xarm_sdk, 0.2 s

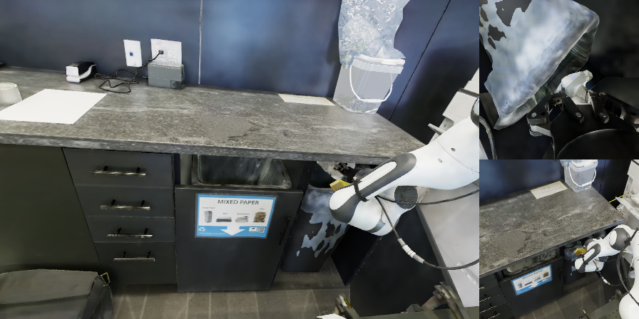R 725 -136 -150, 89 -6 -44, 37 67 65, 43. Camera 11 394 344, 83 -14 -54, -9 -99 12
arm.set_servo_cartesian([724.9, -136.3, -149.6, 124.5, 38.3, 109.4])
arm.set_gripper_position(417)

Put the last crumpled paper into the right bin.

arm.set_servo_cartesian([738.7, -132.3, -154.1, 121.1, 41.4, 106.6])
arm.set_gripper_position(42)
